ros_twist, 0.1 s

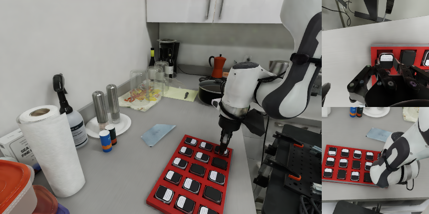R 361 119 36, 1 0 -100, -23 97 0, 40. Camera 248 645 483, 56 -67 -48, -76 -65 2

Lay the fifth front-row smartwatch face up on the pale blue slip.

twist: {linear: {x: 0.102, y: 0.004, z: 0.040}, angular: {x: -0.01, y: 0.03, z: -0.67}}
gripper: {position: 0.000}
